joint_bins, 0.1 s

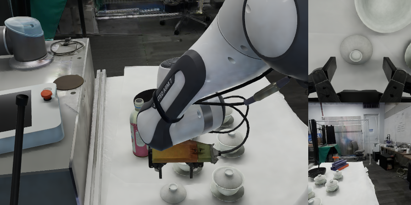R joints 8 1 18 -148 -4 150 28, 398 203 65, 1 0 -100, 4 -100 0, 74. Camera -253 203 732, 83 6 -55, 5 -100 -4

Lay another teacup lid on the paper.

126 123 124 126 129 125 120 254
